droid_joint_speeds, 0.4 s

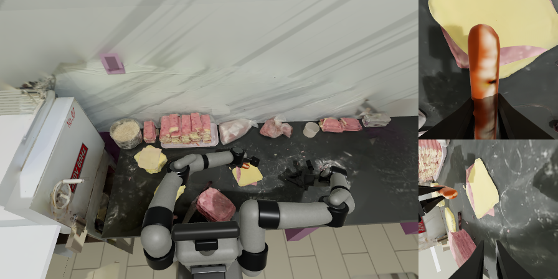R joints -47 84 -63 -68 98 58 -59, 326 -430 107, 41 72 -56, -28 -49 -83, 12. L joints -72 -13 -81 -67 3 48 -60, 443 -184 82, 11 -3 -99, -91 39 -11, 21. Camera -142 -11 1180, 57 -2 -82, -7 -100 -1

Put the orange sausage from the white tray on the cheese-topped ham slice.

[0.00, 0.00, 0.00, 0.00, 0.00, 0.00, 0.00, 0.87, 0.34, -0.56, -0.13, 0.52, -0.20, -0.04, 0.02, 0.83]
